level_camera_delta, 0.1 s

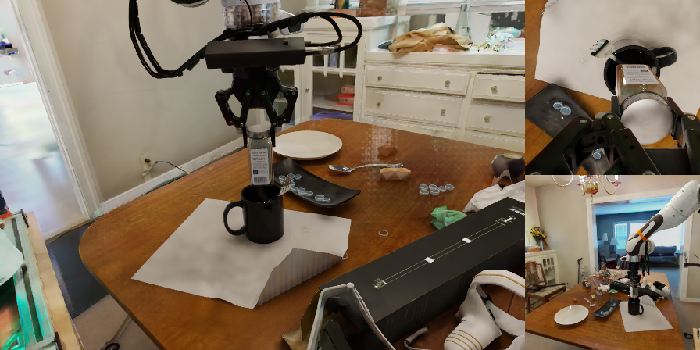R -19 218 558, -1 100 0, -100 -1 5, 44. Camera 420, -3 46 89, 100 6 0

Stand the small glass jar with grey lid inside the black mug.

R504502502501499499460
